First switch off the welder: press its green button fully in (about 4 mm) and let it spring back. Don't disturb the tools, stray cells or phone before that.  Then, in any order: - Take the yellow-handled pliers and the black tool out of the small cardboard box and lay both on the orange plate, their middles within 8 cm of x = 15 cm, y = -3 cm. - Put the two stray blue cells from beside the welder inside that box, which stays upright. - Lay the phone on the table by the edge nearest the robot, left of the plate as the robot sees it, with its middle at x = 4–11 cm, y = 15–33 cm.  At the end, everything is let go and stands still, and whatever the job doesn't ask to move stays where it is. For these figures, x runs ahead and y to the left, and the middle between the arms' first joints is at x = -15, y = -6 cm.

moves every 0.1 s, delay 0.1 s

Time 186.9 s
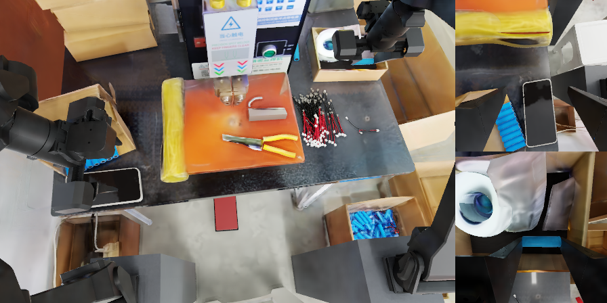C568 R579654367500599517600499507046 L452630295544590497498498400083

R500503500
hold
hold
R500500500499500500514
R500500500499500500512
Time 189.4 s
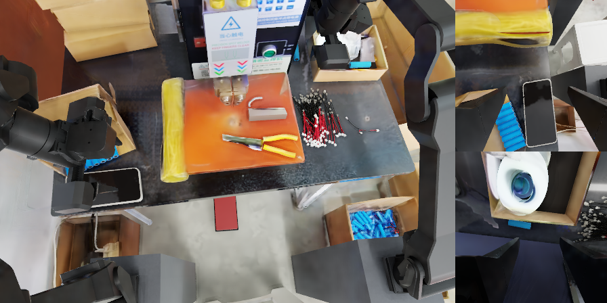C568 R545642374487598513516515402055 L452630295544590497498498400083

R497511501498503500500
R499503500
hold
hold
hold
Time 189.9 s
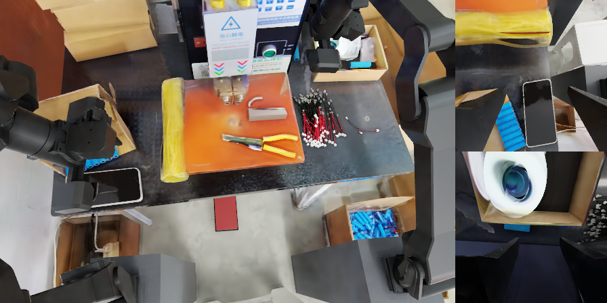C568 R543647375487599511509512401055 L452630295544590497498498400083

hold
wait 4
R500507501499501500508
R499512502498501500508
R498516503
R497517503498500499500
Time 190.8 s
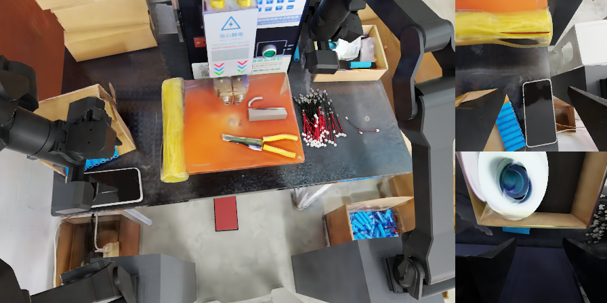C568 R543650375488599510509511401063 L452630295544590497498498400083

R497515501
R498512501
R499513501
R500515501
R500511499
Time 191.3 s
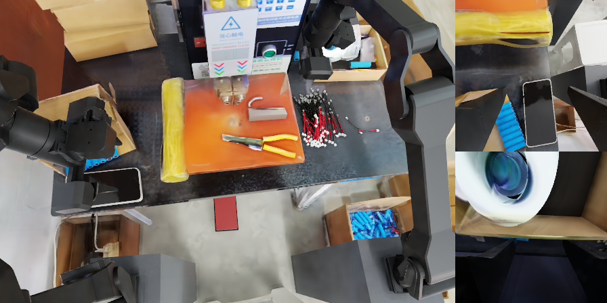C568 R542657376488599508509510401063 L452630295544590497498498400083

R500503500
R500503498
R500502497
R499503494499500501500
R498503492
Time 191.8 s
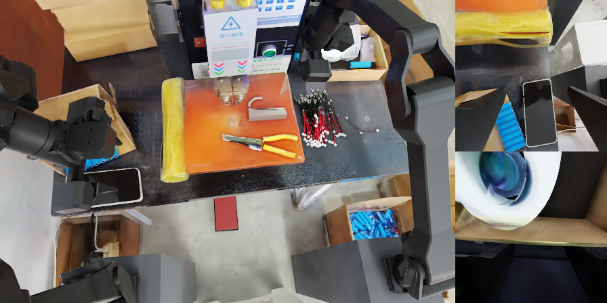C568 R542658375488599510509511401063 L452630295544590497498498400083

R498503491499499501500
R497503491499499502500
R498504490
R498504490498500502500
R497504490498499502500
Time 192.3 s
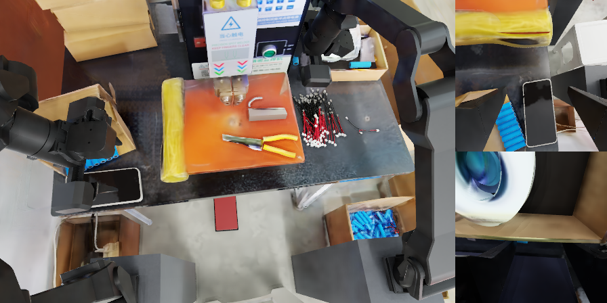C568 R541658372485598509509511401063 L452630295544590497498498400083

R497503490
R498503491499499502500
R497503491
R499504494
R499503496
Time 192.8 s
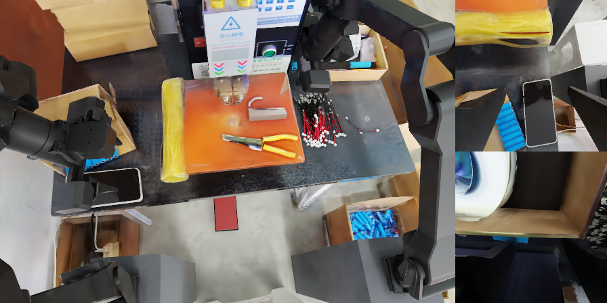C568 R539658368481598509510511401063 L452630295544590497498498400083

R500496497
R500489497
R501483500
R501480503501501501500
R502483509503502501500
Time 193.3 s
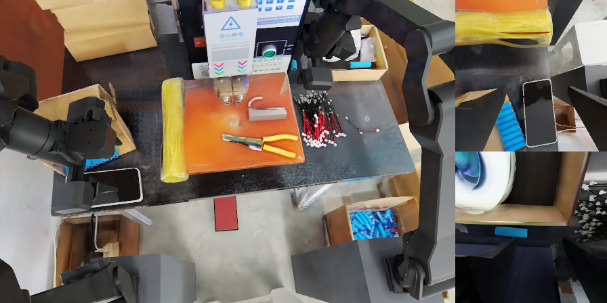C568 R539654367482598507510509401063 L452630295544590497498498400083

R503487514503502500500
R504486520505503500500
R504486523505503501500
R504489520504503501500
R504493514503502500500
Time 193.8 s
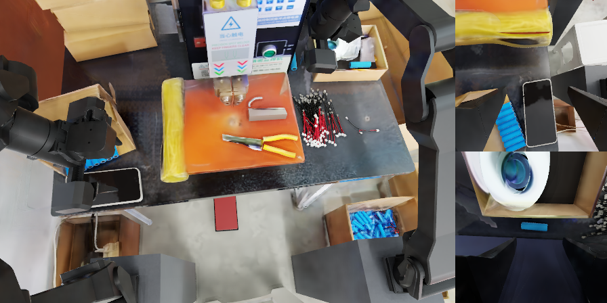C568 R541646376481597515506516401063 L452630295544590497498498400083

R501497506
R500499502
hold
hold
hold
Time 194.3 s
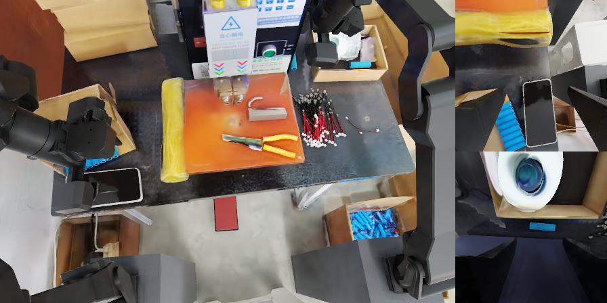C568 R542645379481597517505518402063 L452630295544590497498498400083

R498511499498500500500
R496521498496500499500
R495526500496500499500
R495525502
R497520503499500500500
R497516502
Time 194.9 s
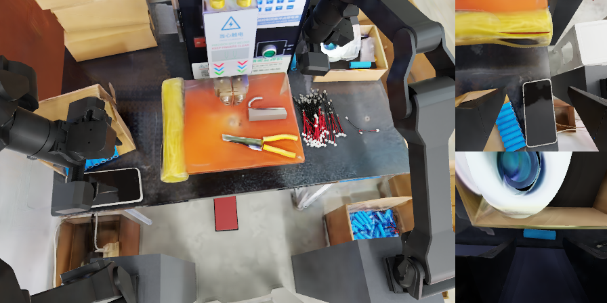C568 R540655379482598513505514401063 L452630295544590497498498400083

R498509501498500500500
R499505501
R499504497498500499500
R499503495497500500500
R500503492496500500500
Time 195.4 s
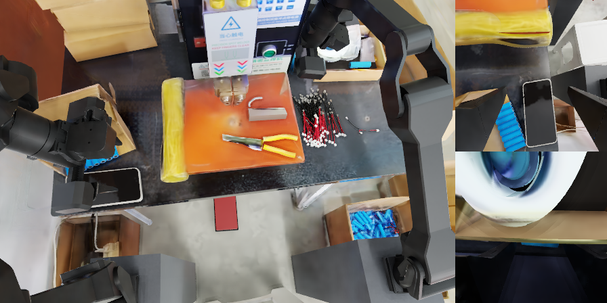C568 R539659378482598510505511401063 L452630295544590497498498400083

R500503490495500500500
R500503490495500500500
R500502491496500500500
R500502495
R500501497
